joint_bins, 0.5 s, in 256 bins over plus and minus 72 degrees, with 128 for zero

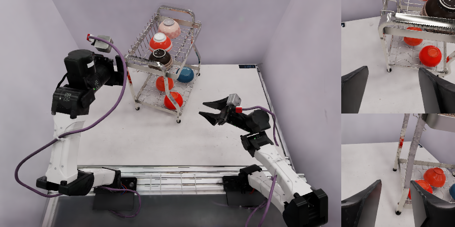R joints 17 47 30 33 -48 1, 233 -101 314, 40 90 17, 88 -43 19, 40. L joints -13 73 107 -54 0 0, 325 230 443, 91 -22 -34, -23 -97 0, 70. Camera -173 18 949, 52 2 -86, -1 -100 -3

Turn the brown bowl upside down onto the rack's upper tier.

done
